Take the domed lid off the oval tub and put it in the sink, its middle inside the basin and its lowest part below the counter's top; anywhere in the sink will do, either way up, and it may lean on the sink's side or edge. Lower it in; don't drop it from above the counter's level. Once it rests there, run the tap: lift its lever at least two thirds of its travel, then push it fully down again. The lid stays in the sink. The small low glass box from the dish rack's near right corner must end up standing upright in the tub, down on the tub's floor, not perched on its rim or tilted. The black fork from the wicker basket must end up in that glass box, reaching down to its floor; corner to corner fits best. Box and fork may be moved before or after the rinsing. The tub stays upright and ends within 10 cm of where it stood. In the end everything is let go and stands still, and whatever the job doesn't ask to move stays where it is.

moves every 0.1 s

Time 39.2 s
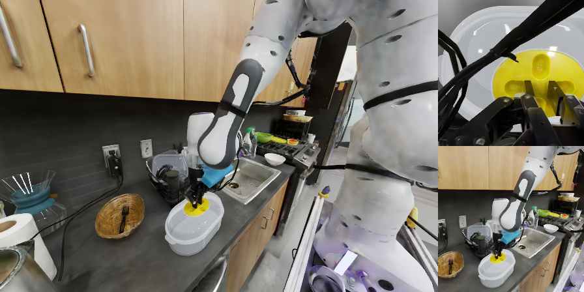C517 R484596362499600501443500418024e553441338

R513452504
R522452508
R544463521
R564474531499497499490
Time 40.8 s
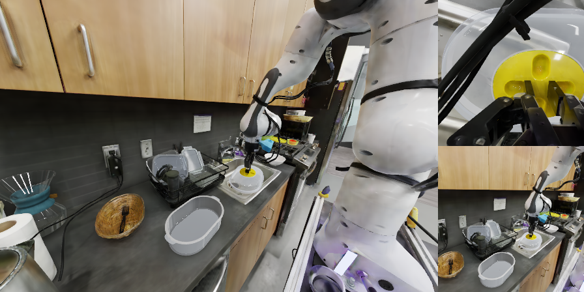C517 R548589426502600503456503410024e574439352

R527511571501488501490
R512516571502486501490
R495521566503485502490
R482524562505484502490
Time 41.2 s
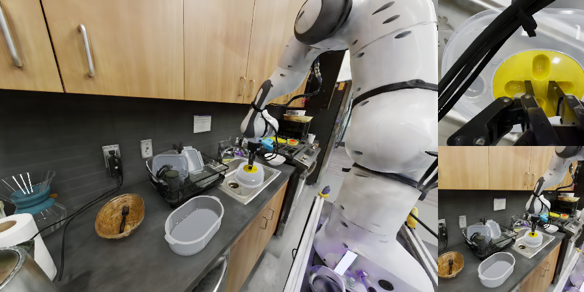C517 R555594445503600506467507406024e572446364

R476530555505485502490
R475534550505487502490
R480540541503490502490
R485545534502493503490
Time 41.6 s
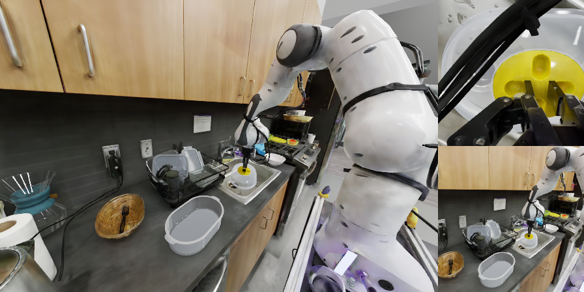C517 R549607457502599511477511403024e567458375

R491548525500495503490
R494549520499497503490
R495548516499498503490
R494547515499499503490
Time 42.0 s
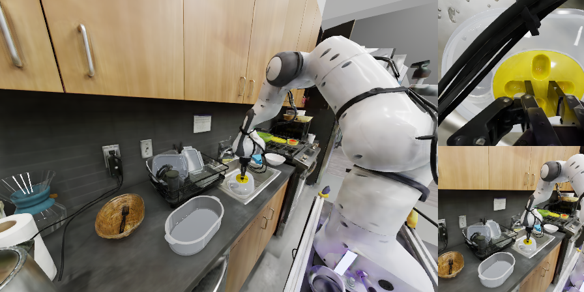C517 R549624460503599510479510403024e564471384

R493543514499499503490
R493539513499499503490
R493531512499500504490
R493524511499500504490
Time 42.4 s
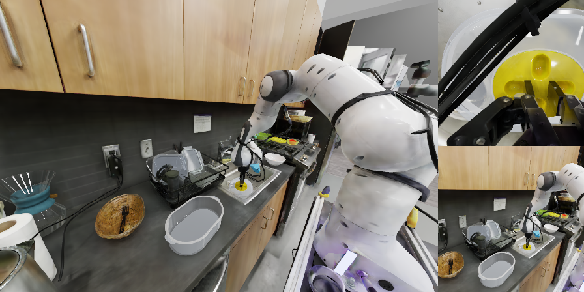C517 R549638460504600508480509402024e563482389

R493516511500500504490
R493511511500500504490
R494503505500500504490
R495500498500500504490
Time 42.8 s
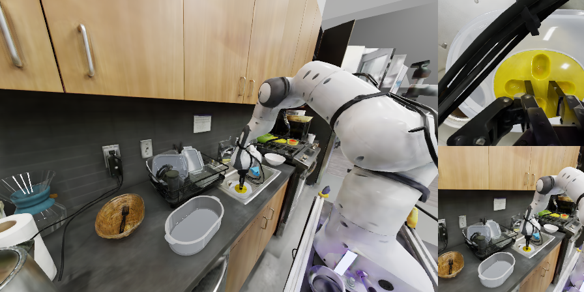C517 R549643461504600508479509403024e562487391

R495498498500500504490
R495498498500500504490
R495498497499500504518
R495498497499500504518
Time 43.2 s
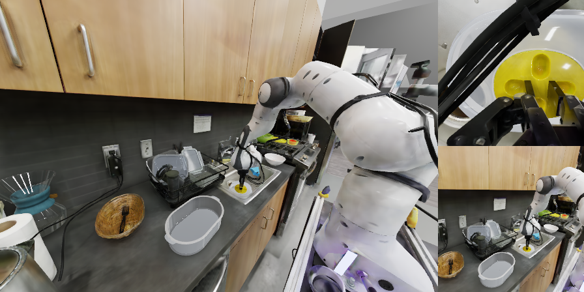C517 R549643461503600508479509403028e563487391

R495498497499500504518
R497496499500499503510
R498496499
R499495499
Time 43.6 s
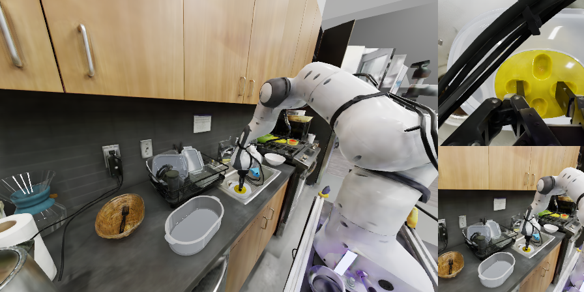C517 R548644461501600508479508403042e564487392

R499495499
R499495499
R500495499
R500495499
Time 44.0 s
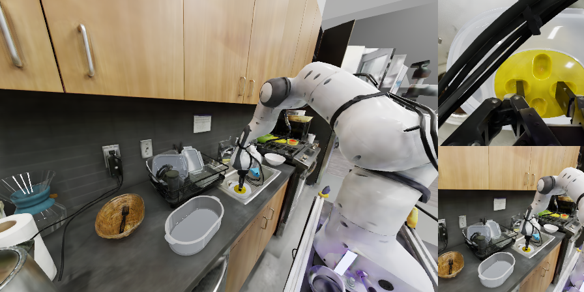C517 R547644460500600508480508402042e564487392

R501495500
R501496501
R501496501
R502498501
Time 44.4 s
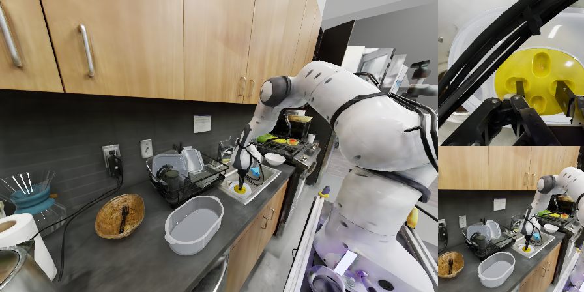C517 R547642460500600508480508402042e564486391

hold
hold
hold
hold
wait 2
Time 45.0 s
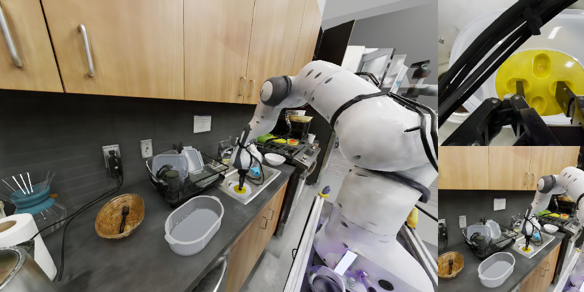C517 R548642460500600508479508402042e564485391

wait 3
R499487499
R499474498
R498448495
R498427492
R498409489499499500500
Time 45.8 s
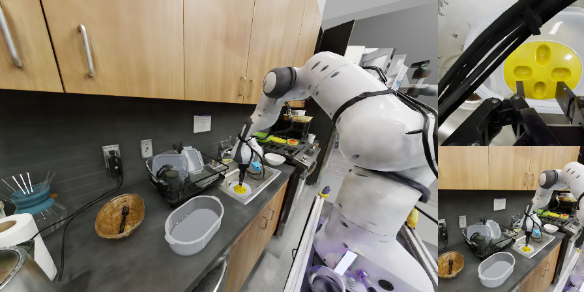C517 R547630462499600509479509403042e566477388

R499400486500498499500
R499398485505495499500
R499399484509492499500
R498402486515487499505
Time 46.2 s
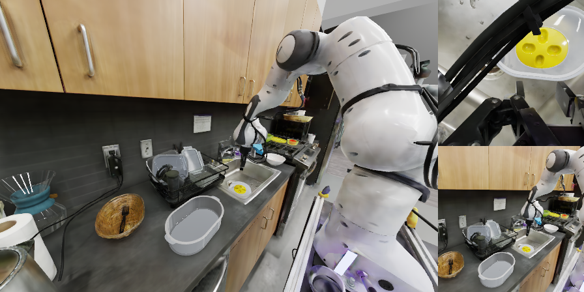C517 R545601463498599516484516403043e569457375

R497404489519484499505
R493407500524479500506
R489410508528476501500
R486425519528474503500
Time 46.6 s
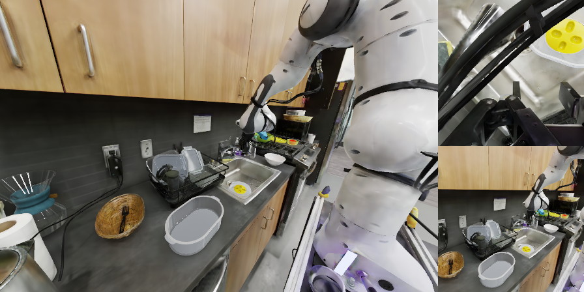C517 R543573465492592538504539408049e575443360

R485439527526474503500
R485457534523475503500
R486470541521476503500
R481480554522474504500
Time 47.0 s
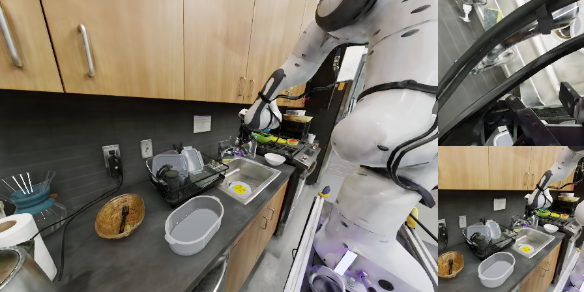C517 R539559473478581554526559423049e585441360

R474487568523471505500
R469495579522470507500
R467501586522471510500
R472502575517478511500
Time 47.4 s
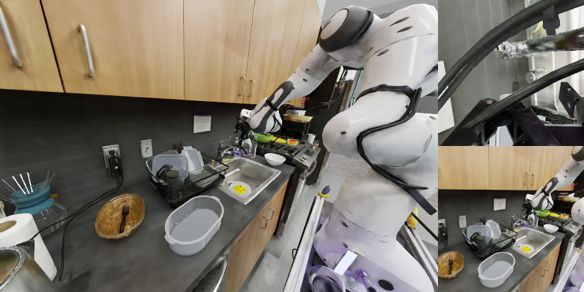C517 R533557489460570558547571447049e600451373

R477501563514485511500
R482500544509492509500
R484497528506496507500
R487495518504498506500
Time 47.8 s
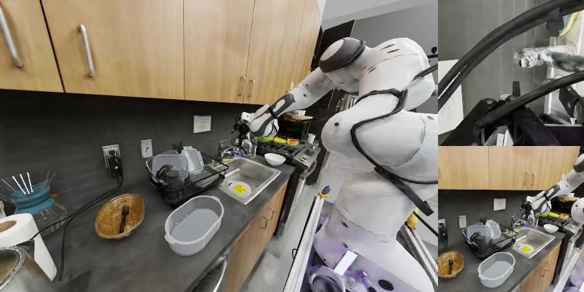C517 R530558499450563559547577457049e610465383

R490493512503499504500
R493493510503499504500
R496495509502500503500
R497497508501500503500
